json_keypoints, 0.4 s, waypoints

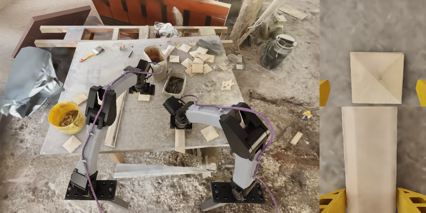R 312 -83 30, 32 -2 -95, -5 -100 1, 48. L 519 123 37, 33 -2 -94, -8 -100 -1, 90. Camera -121 -6 843, 56 3 -83, 2 -100 -2
{"right": {"points": [273.7, -80.7, 144.1, 314.0, -49.4, 30.3, 310.8, -117.2, 30.7]}, "left": {"points": [479.7, 125.2, 150.3, 514.9, 67.7, 36.7, 523.4, 177.7, 37.3]}}

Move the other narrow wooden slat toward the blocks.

{"right": {"points": [272.9, -80.9, 133.0, 312.9, -56.2, 19.3, 310.4, -110.5, 19.7]}, "left": {"points": [479.9, 123.3, 133.4, 514.2, 64.8, 19.9, 524.7, 175.2, 20.4]}}
